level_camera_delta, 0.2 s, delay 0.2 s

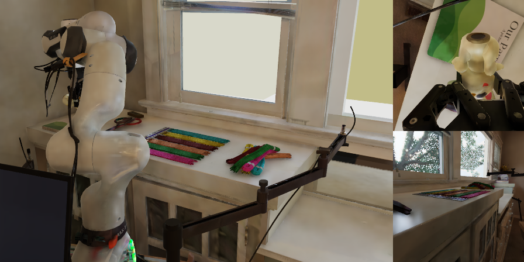R -500 398 1564, -2 100 7, 11 -7 99, 49. Camera 513, 0 32 95, 100 -1 0

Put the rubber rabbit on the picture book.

R460548525496496499460
